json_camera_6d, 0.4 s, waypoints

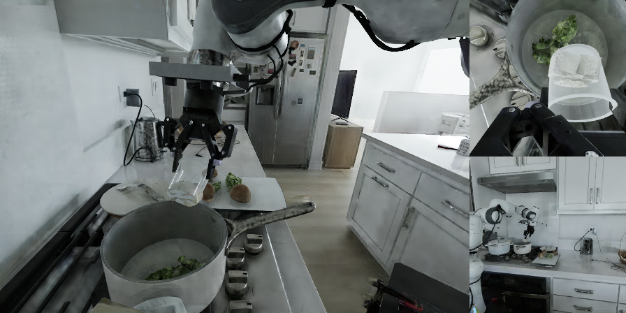R -80 30 432, -16 99 -3, -96 -15 24, 63. Camera 408, 5 -93 -35
{"arm": {"position": [-0.080, 0.030, 0.432], "rotation": [-0.232, -0.063, -0.971, -0.960, -0.148, 0.239], "gripper": 0.063}}

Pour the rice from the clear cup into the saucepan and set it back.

{"arm": {"position": [-0.101, 0.064, 0.381], "rotation": [-0.192, -0.344, -0.919, -0.957, -0.144, 0.254], "gripper": 0.062}}
